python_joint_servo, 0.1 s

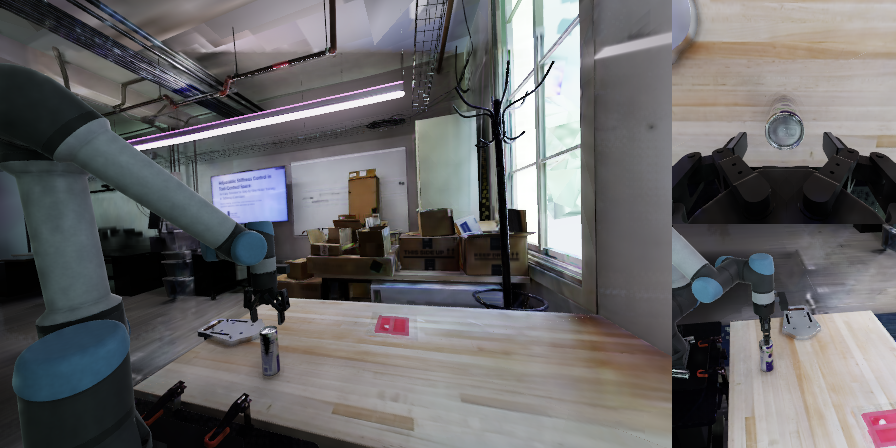R joints -210 -94 135 -131 -90 -30, 384 -70 162, 0 0 -100, 0 -100 0, 85. Camera -211 -498 473, 95 31 -4, 30 -95 -6
arm.servo_j([-3.670, -1.639, 2.355, -2.287, -1.574, -0.531])
arm.gripper.move(0.085)

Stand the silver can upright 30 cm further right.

arm.servo_j([-3.671, -1.635, 2.358, -2.292, -1.575, -0.531])
